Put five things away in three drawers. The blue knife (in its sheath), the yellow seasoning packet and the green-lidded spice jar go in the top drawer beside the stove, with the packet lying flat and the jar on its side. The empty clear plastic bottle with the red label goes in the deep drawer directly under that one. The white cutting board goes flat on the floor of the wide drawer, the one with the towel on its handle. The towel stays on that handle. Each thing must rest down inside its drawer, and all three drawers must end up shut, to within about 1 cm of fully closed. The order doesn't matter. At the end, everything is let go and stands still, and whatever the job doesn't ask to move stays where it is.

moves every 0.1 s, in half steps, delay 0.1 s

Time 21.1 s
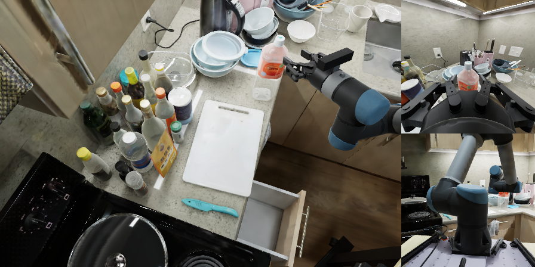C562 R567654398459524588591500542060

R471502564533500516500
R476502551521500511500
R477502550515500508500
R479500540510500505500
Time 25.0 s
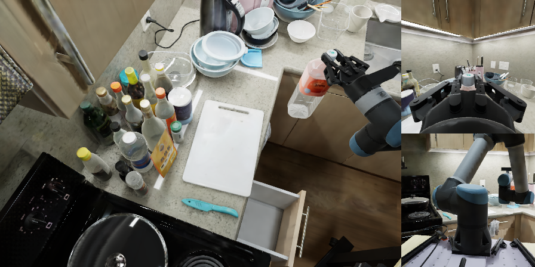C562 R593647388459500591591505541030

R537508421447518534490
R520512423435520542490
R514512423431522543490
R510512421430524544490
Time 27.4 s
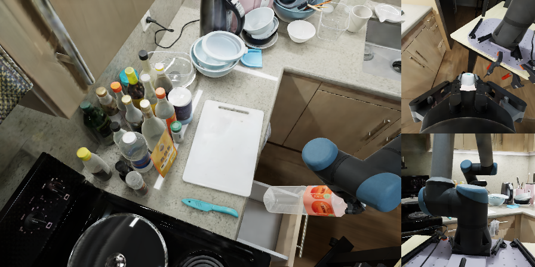C562 R611695289567571478472497404030

R457626476496510487490
R445636496499504501490
R442638501498502504490
R439640507500500508490
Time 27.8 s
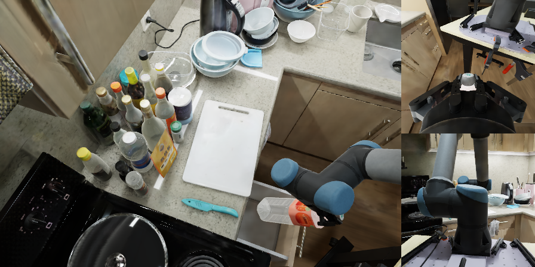C562 R603718285571565473466498406030

R437638508499500511490
R442632507502502520490
R443624508504502526490
R447618510509504537490
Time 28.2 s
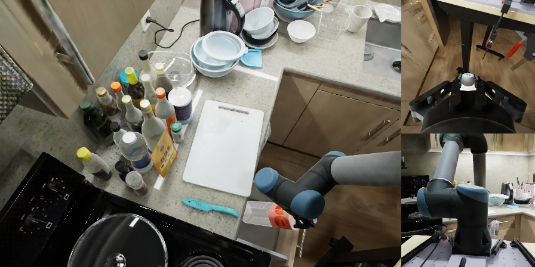C562 R592743286565571473466495406030

R448616511510504544490
R450612513511504552490
R451612511513504553490
R454612512511504549490
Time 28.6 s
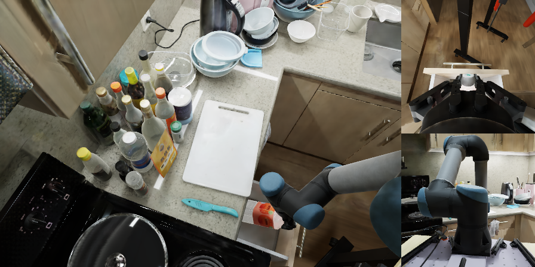C562 R582764288542588477466492406030

R457612509510504544490
R460612512508502536490
R461612511507504532490
R465614512504504526490
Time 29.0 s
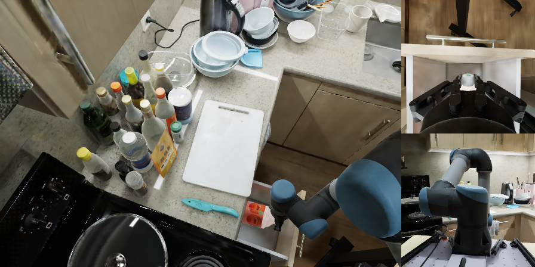C562 R574784291517597483466489407030

R467614511503504524490
R465614512501500513490
R463612512
R467594514
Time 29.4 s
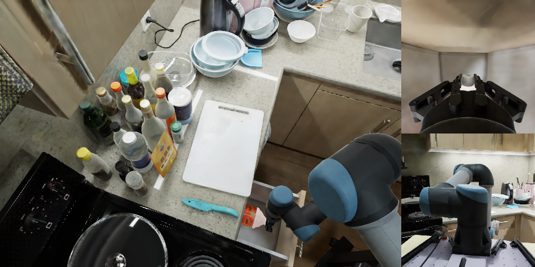C562 R568805293505599484466487407030

R474580510497500497490
R486558505
R493552501
R501540499
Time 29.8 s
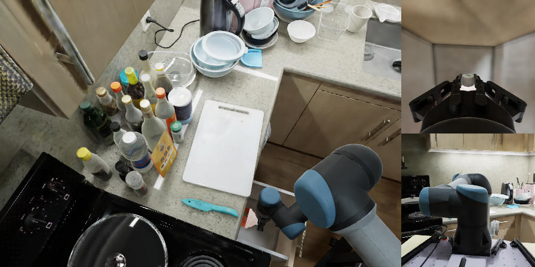C562 R563819294506598483466486407030

R500538500
R500520500
R500510500
hold
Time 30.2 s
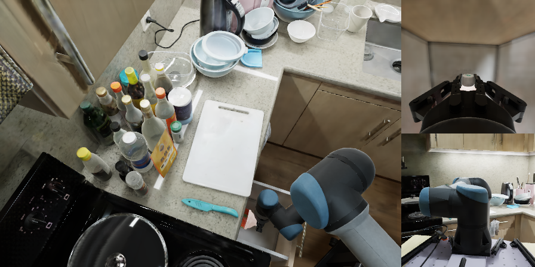C562 R563824294506598483466486407030

hold
hold
R500498500499500499520
R500498500499500499520
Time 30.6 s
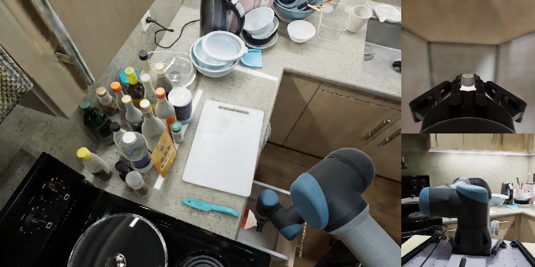C562 R564824294506598483466486407030

R500498500500500500520
R500498503500500500515
hold
hold
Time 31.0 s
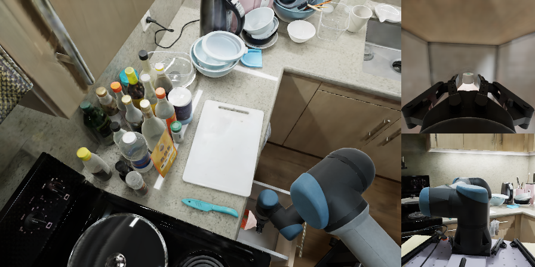C562 R564824294507598483466486407050

hold
hold
hold
hold
hold
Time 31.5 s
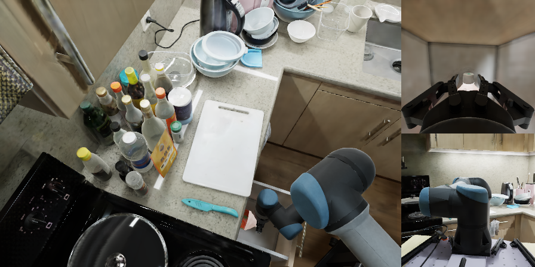C562 R564824294507598482466486407050

hold
hold
hold
hold
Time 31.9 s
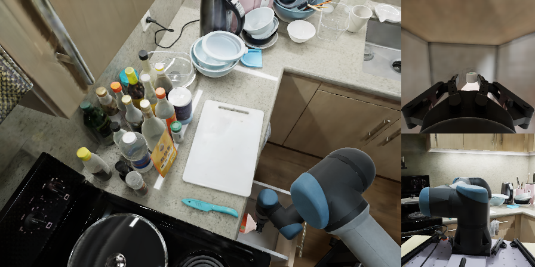C562 R564824294507598482466486407050

hold
hold
R501490499503500500500
R504478499506500500500
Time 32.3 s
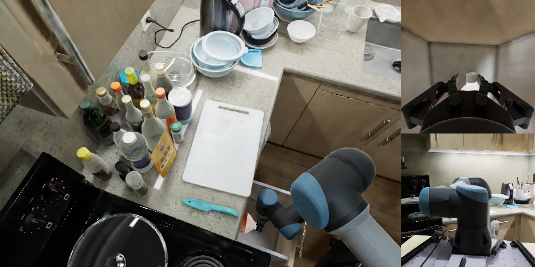C562 R564824294507598482466486407050

R511446501511500501500
R517422501516500499500
R526388499520500501500
R530370497521500503500
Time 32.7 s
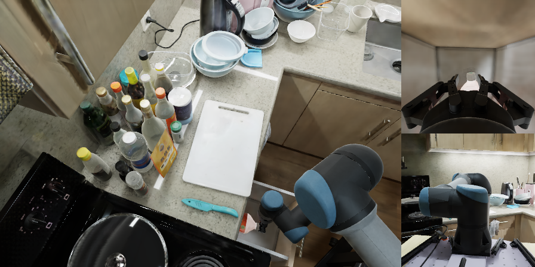C562 R566814294507599489466492406050

R537356494515502505500
R540354491510502505500
R546354488505500506500
R546354488504500507500
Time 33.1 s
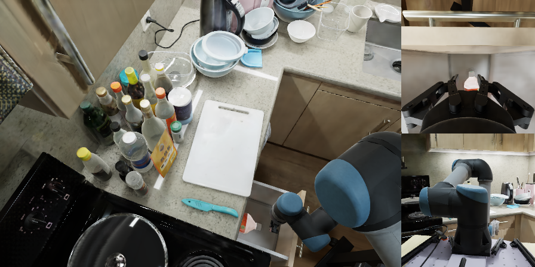C562 R573789293505600498466500406050

R555368483504500507500
R561378478501500507500
R581422462503500506500
R596456451503500506500
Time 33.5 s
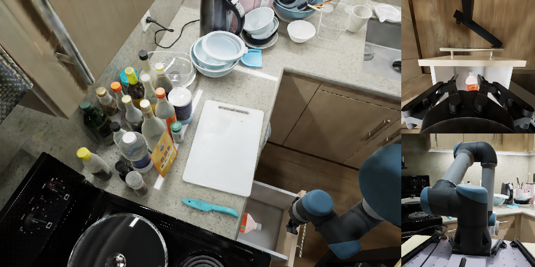C562 R583765290500600500466500406050

R582506454
R557528468
R524558484
R515572489
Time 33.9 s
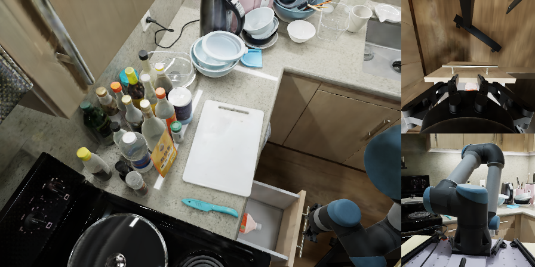C562 R596765283499600502466501406050

R500564494
R497544497
R487518501498500504500
R481508503500500506500
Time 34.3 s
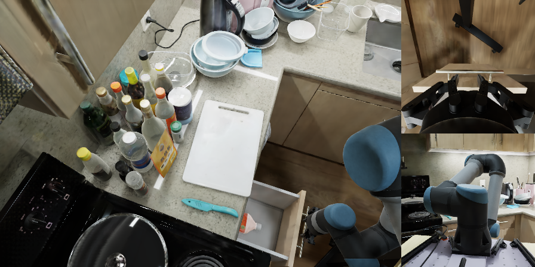C562 R597775283498600501466501406050

R474502507502500509500
R471500510504500510500
R449500518506500516500
R428500524507500523500
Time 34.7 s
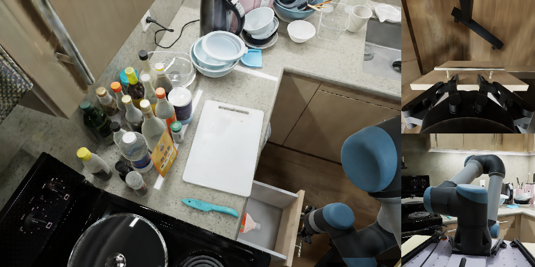C562 R593775284493600502466500406050

R397502535512500535500
R382502542515500543500
R369504545518500551500
R369504545521500554500
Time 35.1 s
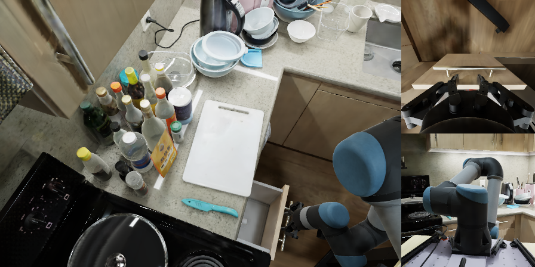C562 R575775291473596510466500406050

R372506543521500554500
R377506540518500551500
R389506535515500543500
R402504531513500539500
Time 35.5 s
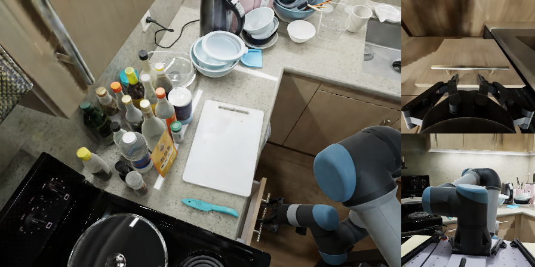C562 R553775299444580521465501406050

R419504524508498527500
R432504520506498522500
R447504513504498513500
R454504512504500510500
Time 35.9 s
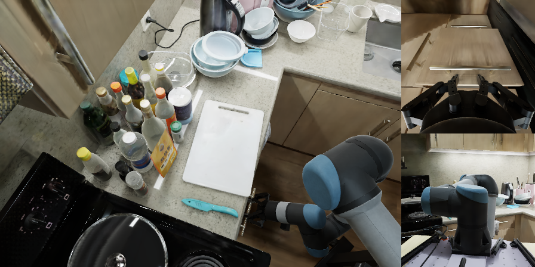C562 R539776304431568525466500406050

R466504507
R471504504501500504500
R486506499
R493504498
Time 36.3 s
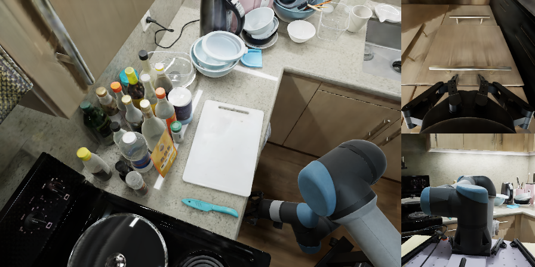C562 R533776306429565526466501406050

R499504496
R499504496
R499504496
R499504496
R499502496
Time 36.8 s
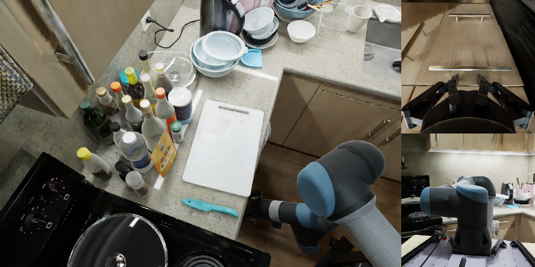C562 R532776306429565526466501406050

hold
hold
R514500495500500500525
R529500490500500500525
R566498484501498499525
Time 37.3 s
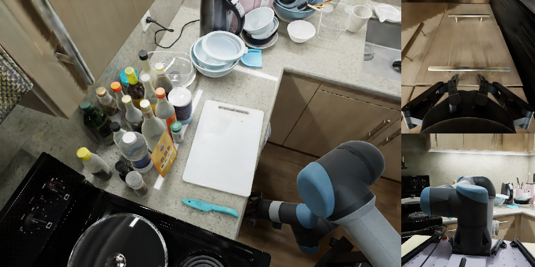C562 R533776306429565526466500406056

R590498481504496499513
R607484520519484494500
R601474562533474492500
R595460603546464488500
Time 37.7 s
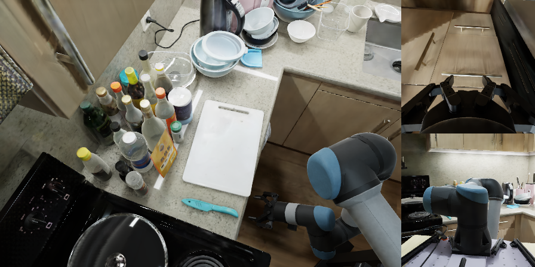C562 R549775306428565526471507404075

R590458613549460489500
R587454621552460486500
R587454621553460487500
R587454621553460487500
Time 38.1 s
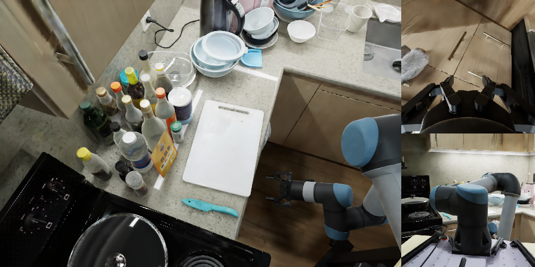C562 R565768326427562528496537407075

R587454621552460489500
R572456626552462489500
R561460631551464491500
R538464635553466493500
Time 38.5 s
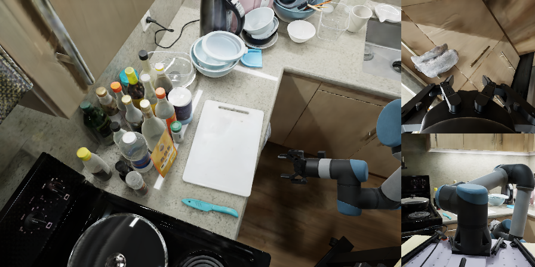C562 R579761347424558529521564426075

R526468640553468496500
R503472645554470500500
R492476650552472501500
R482480639551474503500
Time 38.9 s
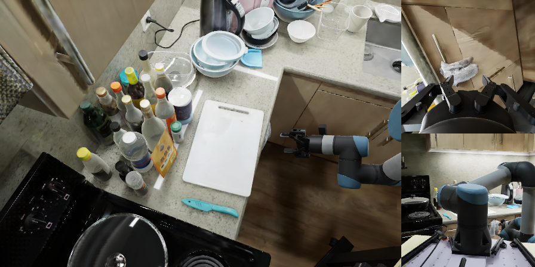C562 R582755372419550531534583456075

R482484629545478502500
R485490594534484502500
R489494563523488501500
R496498525508494500500
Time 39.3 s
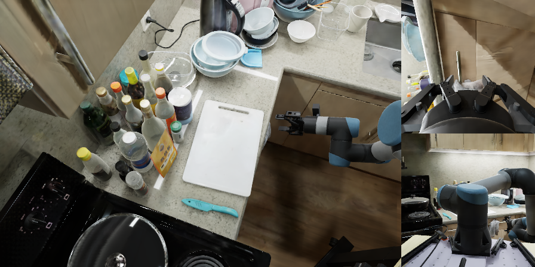C562 R579753393414540532537592483075

R499500511
hold
hold
hold
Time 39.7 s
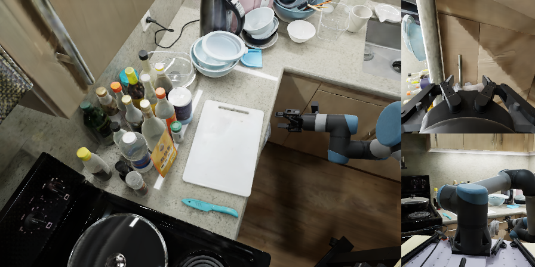C562 R579753395413539531537592486075

R490506504
R478512509
R461522513
R454526517
R460524515
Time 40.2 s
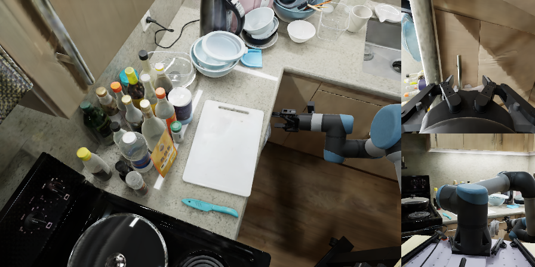C562 R574755397413539531537592486075

R471518510
R483514505
R486512505
R493508504
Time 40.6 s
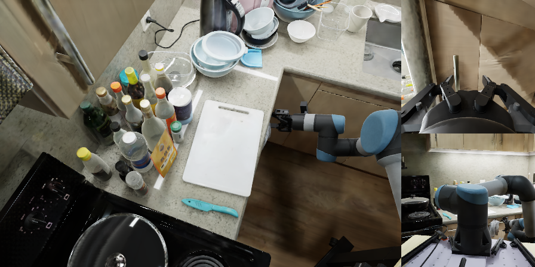C562 R569758399413539531537592486075

R496504501
R506502497
R512502495
R522500491500500497500
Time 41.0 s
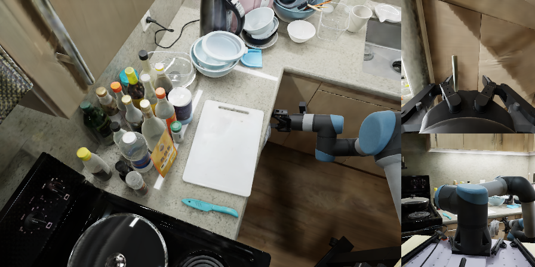C562 R569759399413539531537592486075

R529498490499500493500
R543496485495500483500
R555496483490500474500
R573496477486502464500
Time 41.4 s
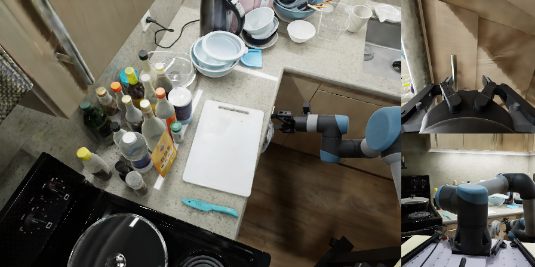C562 R574759397416545530542589485075

R584496473485502460500
R601494469488502463500
R610496464490500468500
R618496461494500481500
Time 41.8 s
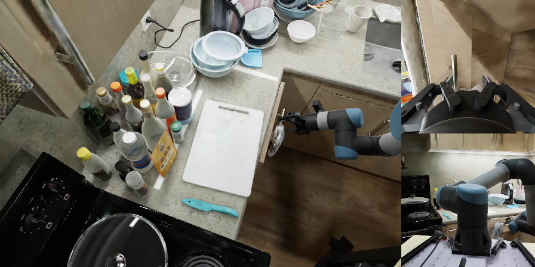C562 R589758391428565526561576478075

R620498460496500487500
R620498460496502493500
R620498460498502491500
R620498460496502493500
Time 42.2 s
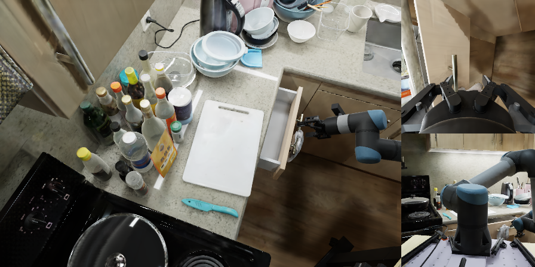C562 R609757384433571524566571476075

R621498459499500493500
R621496459497500494500
R621496459499500493500
R614496460496500493500
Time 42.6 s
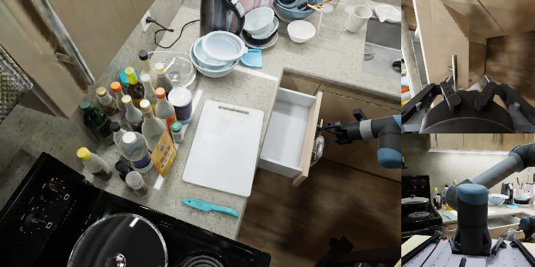C562 R630757377436573523569568475075

R610496461498500491500
R592496468497500494500
R578498473
R552498483
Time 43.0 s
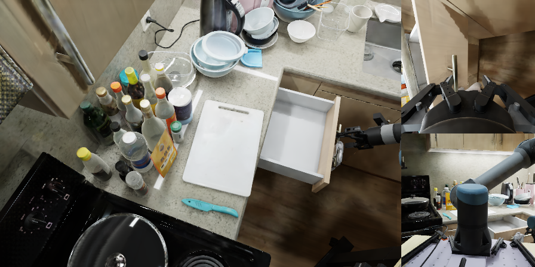C562 R647757370438576522571565474075

R535498488500500497500
R517498495
R510498496
R504498499
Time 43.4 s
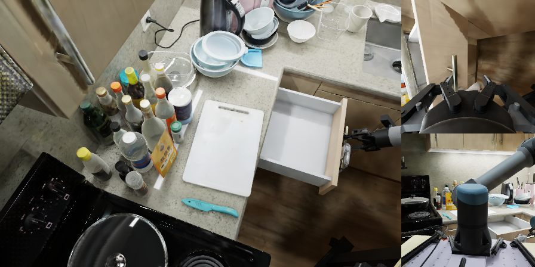C562 R653757369439576522572565474075

R504498499
R504498499
R504498499
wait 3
R507486499
R513474496
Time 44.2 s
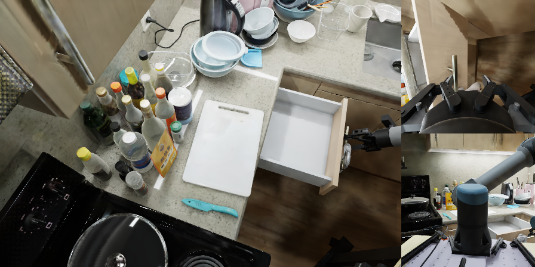C562 R653756368439576522572564474075

R522448491501498499500
R525430486503496497500
R485404489519476491500
R440392492533456486500
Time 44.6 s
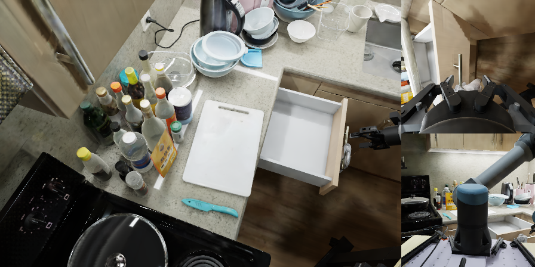C562 R657747367440577522573564477075

R401384497543442483500
R395384497543442483500
R390394497541446482500
R384404494539448484500
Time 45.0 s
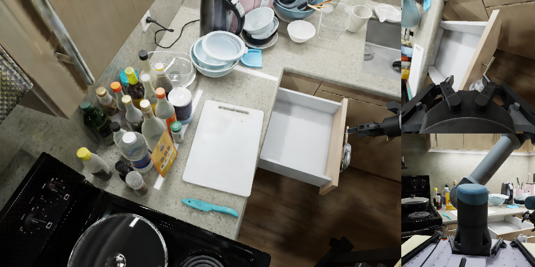C562 R641727366441578521581556517075

R376420490533452486500
R369428489532456488500
R361444485526462490500
R356454484525466491500
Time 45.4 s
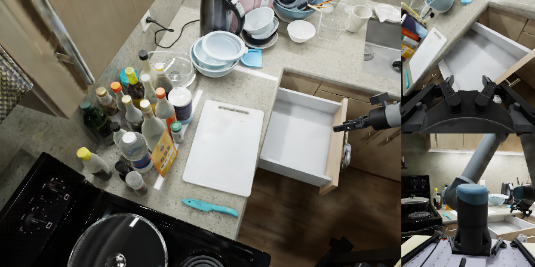C562 R620713364442579521575542551075

R349464482520470493500
R347468482519472494500
R347470482519474494500
R347470482519472494500
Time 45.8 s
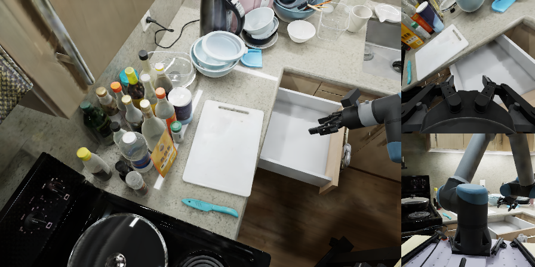C562 R593706361442579520566531569075

R347472482519472494500
R347474482519472494500
R347474482520474495500
R345474480519474494500
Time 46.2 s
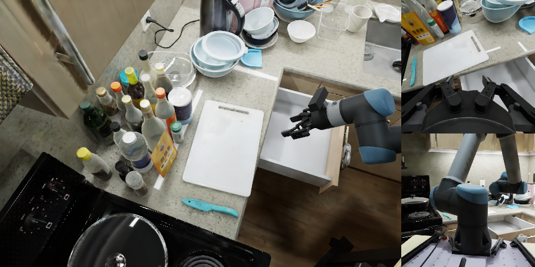C562 R567701357442579519554519582075

R345474480517474495500
R345474480517472495500
R355478482517474495500
R364480483516476494500
